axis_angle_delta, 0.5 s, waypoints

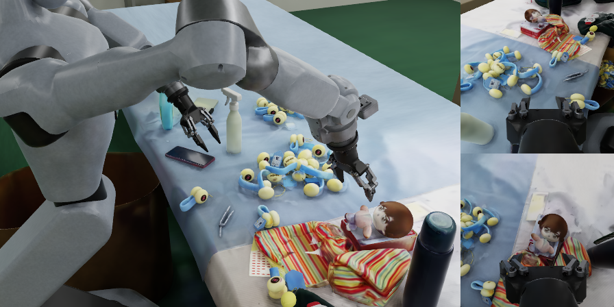R 642 -129 195, 38 17 -91, 41 -91 0, 89. L 347 246 125, 49 -49 -72, -72 -69 -2, 58. Camera 215 -959 854, 13 84 -53, 99 -16 0

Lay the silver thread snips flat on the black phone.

right position: -0.1 -0.3 0.1; rotation: -0.13 0.35 -0.93 0.5; gripper: 9.0
left position: 1.2 -10.5 -2.0; rotation: 0.27 0.10 -0.96 39.6; gripper: 4.3
